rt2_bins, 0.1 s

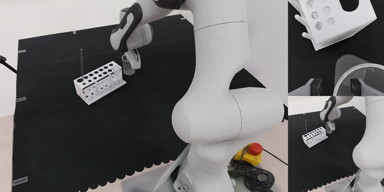R 630 32 77, 0 -1 -100, 100 1 0, 41. Camera -231 298 742, 66 -26 -71, -35 -94 2

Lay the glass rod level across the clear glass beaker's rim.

0 128 128 128 128 128 128 124
